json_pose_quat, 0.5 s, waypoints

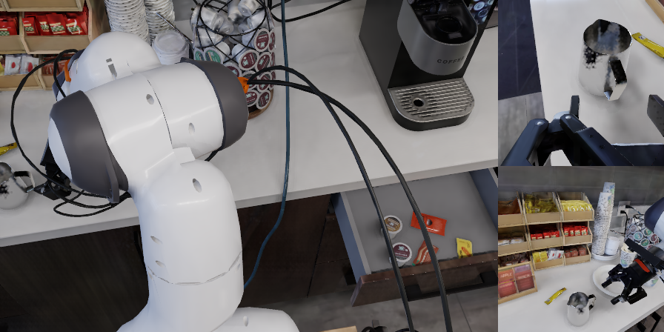R 486 313 99, 15 80 -59, 98 -18 0, 69. Camera -212 -27 1107, 55 -8 -83, -14 -99 0
{"arm": {"position": [0.486, 0.313, 0.099], "rotation": [0.290, -0.685, -0.570, -0.350], "gripper": 0.069}}

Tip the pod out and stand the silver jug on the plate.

{"arm": {"position": [0.498, 0.360, 0.057], "rotation": [0.286, -0.691, -0.564, -0.350], "gripper": 0.064}}
